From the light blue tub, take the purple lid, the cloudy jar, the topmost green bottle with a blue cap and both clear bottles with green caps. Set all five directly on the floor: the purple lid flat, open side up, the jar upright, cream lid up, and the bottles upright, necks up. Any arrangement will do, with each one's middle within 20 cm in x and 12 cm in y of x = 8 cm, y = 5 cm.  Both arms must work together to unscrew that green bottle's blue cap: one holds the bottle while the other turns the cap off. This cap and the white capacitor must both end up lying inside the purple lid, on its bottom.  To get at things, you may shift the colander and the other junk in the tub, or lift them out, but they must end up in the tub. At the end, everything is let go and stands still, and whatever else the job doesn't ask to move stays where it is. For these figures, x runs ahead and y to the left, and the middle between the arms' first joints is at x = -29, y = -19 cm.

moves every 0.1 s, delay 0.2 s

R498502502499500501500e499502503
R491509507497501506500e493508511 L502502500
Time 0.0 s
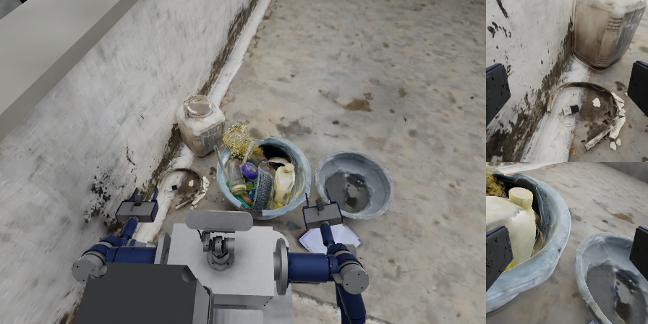C558 R590796394504535594595470507086e598782252 L392799398503538592600497498086e387782255

R481514515495502511500e488516523 L502502500
R469518521494502514500e484520534 L501501500
R457516526493501515500e481522543 L502501500
R447511528492500515500e479521551 L502501500
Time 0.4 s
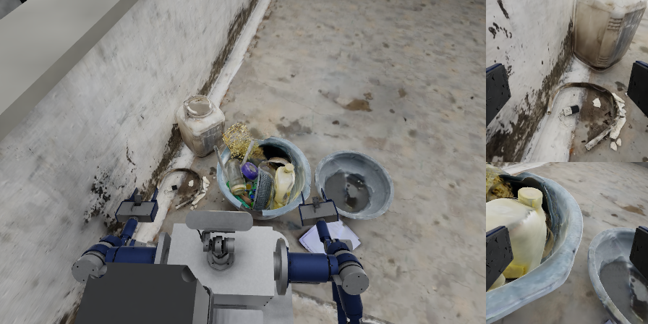C558 R580801401499542591599485507086e595787263 L392799398504538592600497498086e387782255

R441503528492499514500e479518555
R439497525492498512500e479513556
R442491521494497509500e481508553
R450488516495497506500e484504546
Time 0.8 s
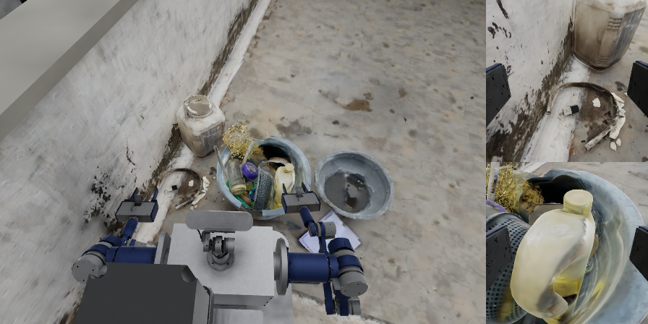C558 R556803412489550586599505510086e588793283 L392799398504538592600497497086e387782255

R462489511496498504500e487501536
R477492507498499503500e491500521
R491497502e496500507
R497501500
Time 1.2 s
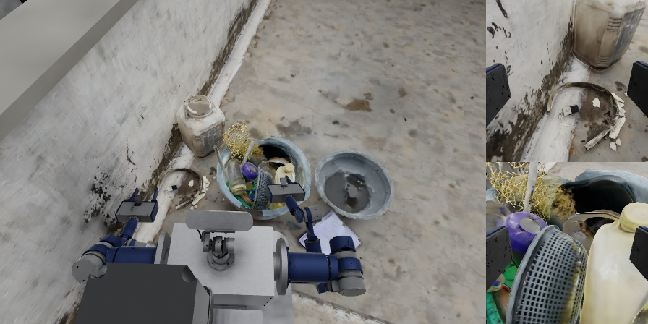C558 R543799416484553583599510513086e584795296 L392799398504538592600497497086e387782255

R499502500
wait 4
R494503502500498498500e499500504
R481510508500492491500e500498516
R466518513500484483500e501496531
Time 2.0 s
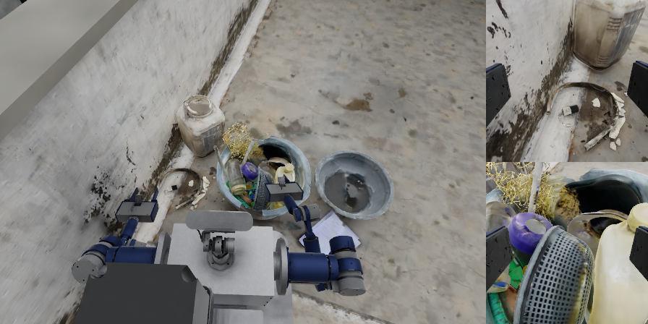C558 R541801417483554582599507515086e584794301 L392799398504538592600497497086e387782255

R458524516501478475500e501493541
R457528517502475470500e501489547
R464528517503475467500e501486548
R475526516504477467500e502484544
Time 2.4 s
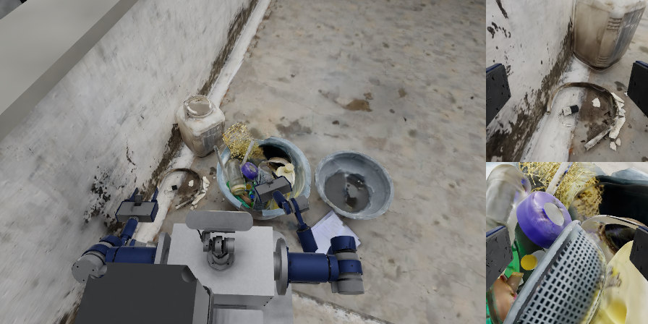C558 R526810423480561577588477542086e585791312 L392799398504538592600497497086e387782255

R486520514504482473500e502485534
R495511509503490483500e501490520
R499503504502496493500e501496508
hold
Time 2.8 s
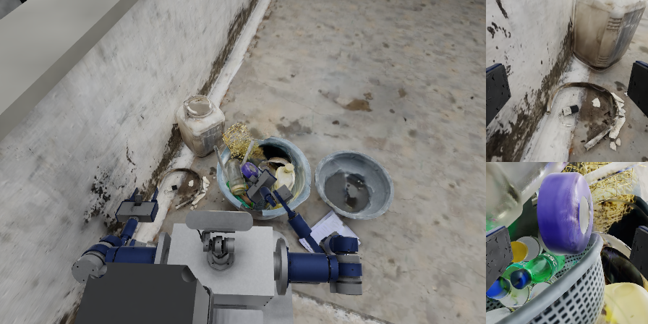C558 R520819429485565574559446560086e586787326 L392799398504538592600497497086e387782255

hold
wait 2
R498505506
R496510511
R495511513500499500492
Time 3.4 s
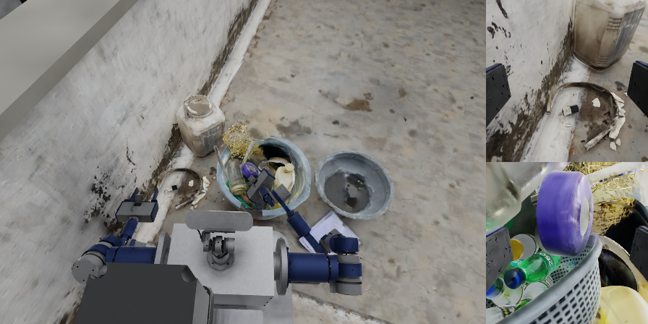C558 R519821430485565574557445560086e585786328 L392799398504538592600497497086e387782255

R495511514500498500492
R496511515500498500493
R496510513500499500495
R498506508
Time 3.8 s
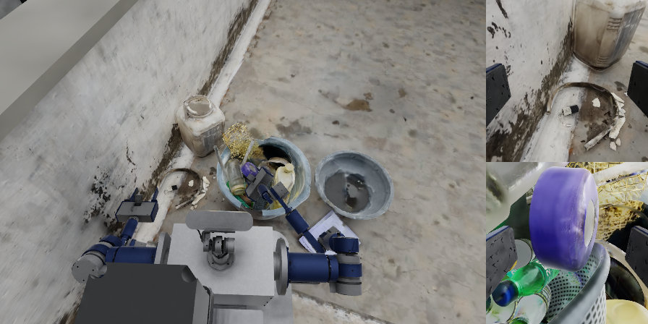C558 R517825436483565574556444562076e584785331 L392799398504538592600497497086e387782255

R498505506
R498506507
R498506507
R498503504
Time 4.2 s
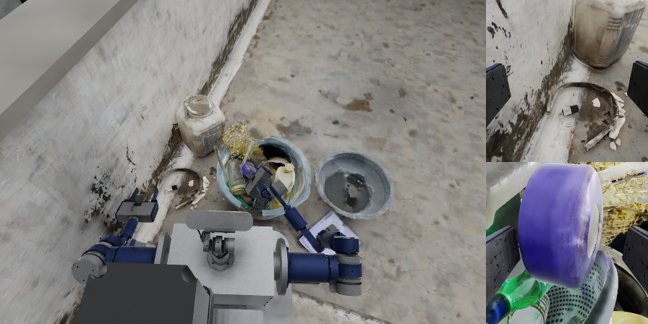C558 R516828439483565574556444562075e582784332 L392799398504538592600497497086e387782255

R499502503
R499503504
R499503504
R499503504
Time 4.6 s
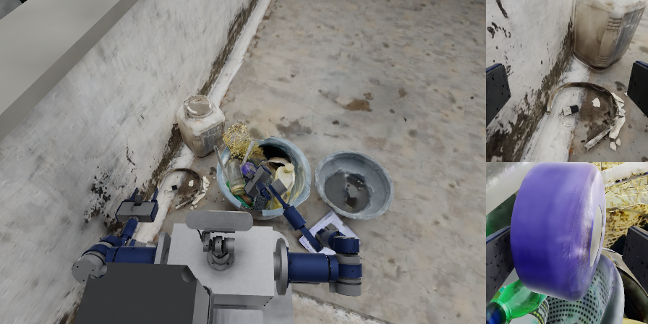C558 R516829440483565574556444562075e581783333 L392799398504538592600497497086e387782255

R499503504
R499503503
R499501501500499500460
R500500500500500500460
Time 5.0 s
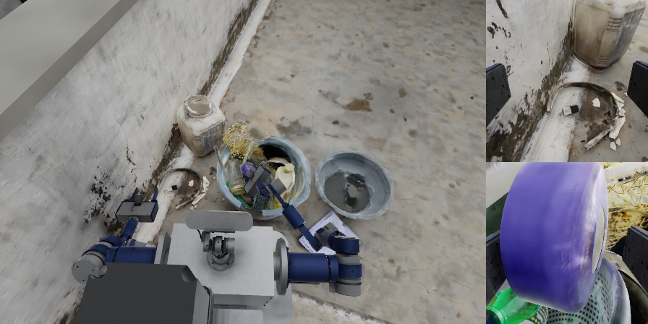C558 R516831442483565574556445562075e581783334 L392799398504538592600497497086e387782255

R500500500500500500460
R499499501500500500460
R500501500500500501463
R500502499500500501465
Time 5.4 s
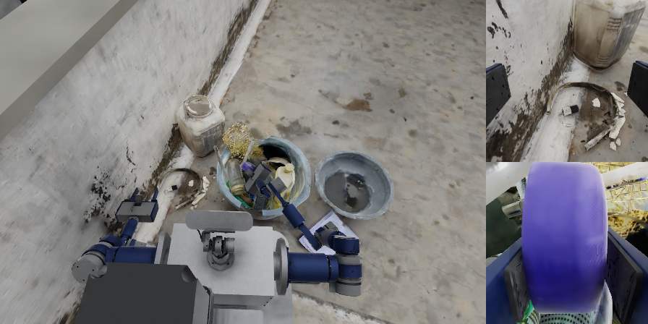C558 R516828444483563575555443561035e580783335 L392799398504538592600497497086e387782255

R500502499499500500465
R500501499499500500465
hold
hold
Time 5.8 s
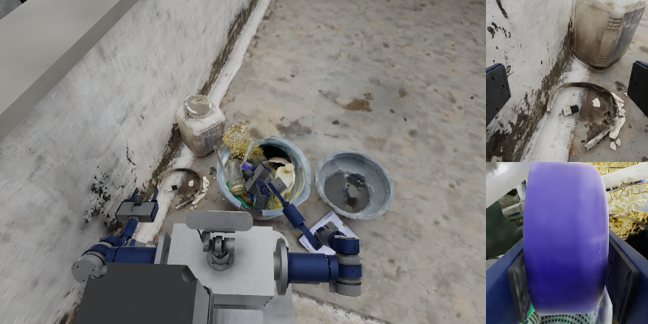C558 R516828444482563575555443561035e581783334 L392799398504538592600497497086e387782255

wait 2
R500489491
R500477483
R496469483
R493464486
R491461486
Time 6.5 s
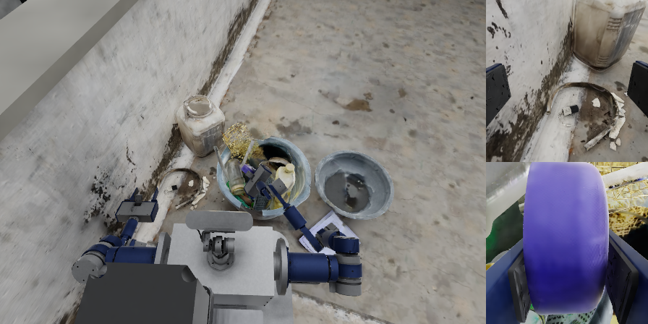C558 R515821436483566574556445562034e581783333 L392799398504538592600497497086e387782255

R490459486501500500467
R493475493501500500467
R497492499501500500467
hold
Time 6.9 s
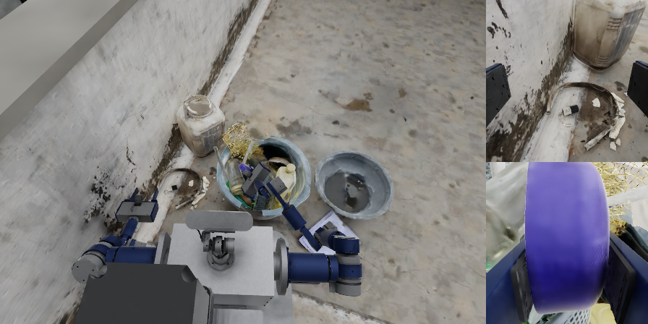C558 R511808432482564574556445561033e580783334 L392799398504538592600497497086e387782255

hold
hold
R499498500499500501490e501499502
R495497499498501504490e501497504
R490494498497503509490e502496507
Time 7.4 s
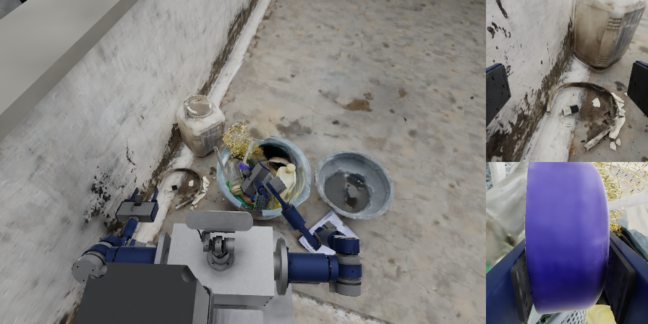C558 R511808432482565574556445562033e580782335 L392799398504538592600497497086e387782255

R485490496495504513490e503493510
R482487495493505516490e503491513
R480485493491507519490e504489515
R478484491489508520490e504487517
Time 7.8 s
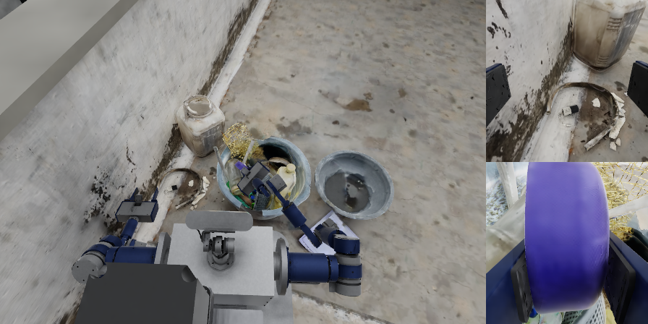C558 R504804430473566570572465560033e581779339 L392799398504538592600497497086e387782255

R477483488487508520490e504486518
R478481486486508520490e505485517
R479480485485508520490e506485517
R480481484485508519490e505484516
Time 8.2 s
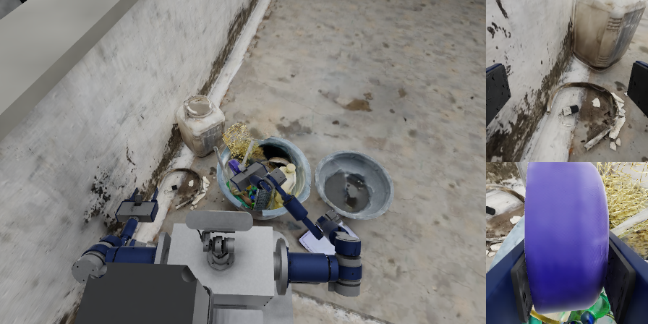C558 R496798426462568563584496554033e583774345 L392799398504538592600497497086e387782255

R482482483484508517490e505484516
R484483482484508515490e504484515
R487483483486507513490e504485513
R490486484487506510490e504487511
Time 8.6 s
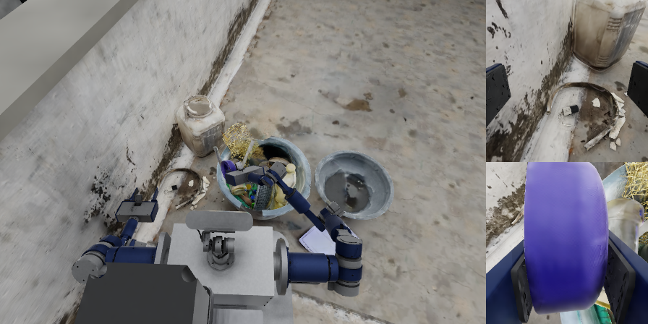C558 R487790419451569553586531540033e585768351 L392799398504538592600497497086e387782255

R492489487489505508490e502489509
R494491490492503506490e502492506
R497495494495502503490e501495504
R499498498e500497502
